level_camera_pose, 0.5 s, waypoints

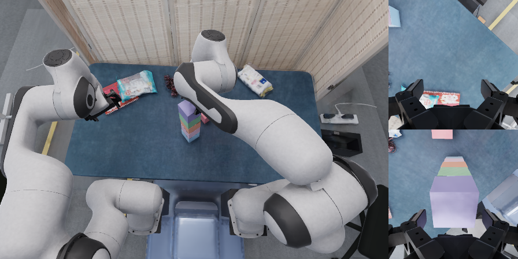R -15 769 402, -21 96 -16, 59 0 -81, 85. L -339 758 359, 0 100 1, -81 0 -59, 85. Camera 1123, 0 93 36, 100 0 0
R496692350479596484559500419085 L415689340500600501419500441085

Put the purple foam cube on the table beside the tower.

R496701351479596484559500419045
